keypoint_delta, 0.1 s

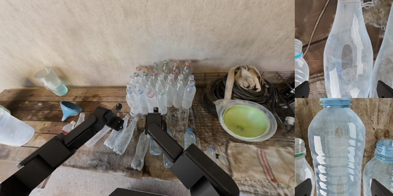R -30 636 260, -1 100 5, 100 1 -8, 64. L -269 632 312, 4 100 8, 90 0 -45, 75. Camera 704, -10 78 62, 99 13 0

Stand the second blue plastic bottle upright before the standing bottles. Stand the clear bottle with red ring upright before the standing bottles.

R497527522506501464498498465 L508533516479500466487500460
